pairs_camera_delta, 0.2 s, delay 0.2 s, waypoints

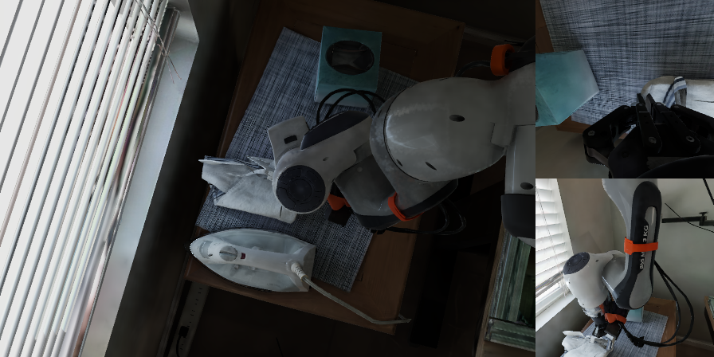R 72 -42 1279, 8 -16 98, -39 90 18, 9. Camera 1343, 0 -15 -99

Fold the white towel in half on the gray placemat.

position x=+0 y=+0 z=-2 rotation rx=-0.4 ry=-0.5 rz=-0.4 grip=-9
